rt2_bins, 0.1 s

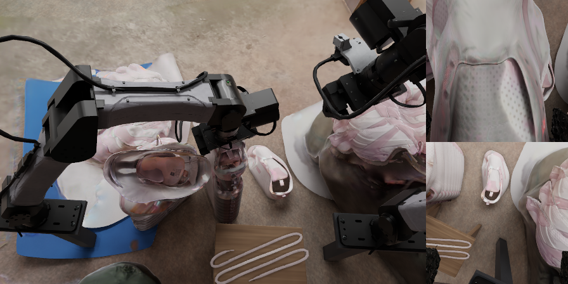R 206 -270 571, 21 9 -97, 45 -89 1, 93. L 207 -28 405, 31 2 -95, 38 -92 10, 93. Camera -161 -20 1085, 46 2 -89, 5 -100 0

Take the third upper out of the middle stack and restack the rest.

0 128 128 128 128 128 128 0 126 129 136 128 128 128 0
